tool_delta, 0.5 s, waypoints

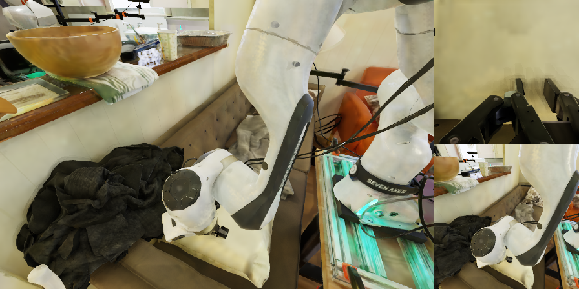R -10 570 265, 13 96 25, 90 -1 -43, 30. Camera 802, 1 63 78, 100 -2 0

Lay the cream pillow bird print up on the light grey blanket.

R493497525500498500497
